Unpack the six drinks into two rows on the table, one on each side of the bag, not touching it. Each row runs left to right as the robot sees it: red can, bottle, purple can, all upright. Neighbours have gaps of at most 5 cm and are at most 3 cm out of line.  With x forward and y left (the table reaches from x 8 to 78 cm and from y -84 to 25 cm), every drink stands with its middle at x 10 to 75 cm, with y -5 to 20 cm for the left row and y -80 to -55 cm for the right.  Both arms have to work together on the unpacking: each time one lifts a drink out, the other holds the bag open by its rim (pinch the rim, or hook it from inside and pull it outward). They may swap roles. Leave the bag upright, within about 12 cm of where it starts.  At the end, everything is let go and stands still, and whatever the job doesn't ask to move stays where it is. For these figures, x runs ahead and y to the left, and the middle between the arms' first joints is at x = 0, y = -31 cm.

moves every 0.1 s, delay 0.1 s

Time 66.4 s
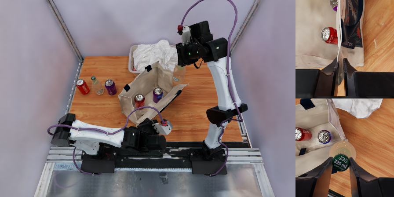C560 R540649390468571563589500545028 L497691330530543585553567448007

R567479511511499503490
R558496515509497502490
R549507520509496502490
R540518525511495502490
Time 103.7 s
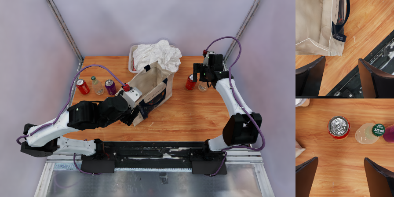C560 R573691397496569573600499506079 L481661330552558563571511431059

done
